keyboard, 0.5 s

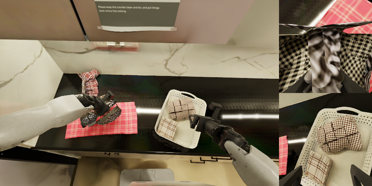R 278 650 231, -18 71 68, 95 30 -6, 71. L -211 787 344, 24 93 28, 68 4 -73, 43. Base. Head 0 60. Camera 894, -1 87 50, 100 1 0

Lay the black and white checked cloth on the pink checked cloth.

L> a1 f17 s3 k1 x2
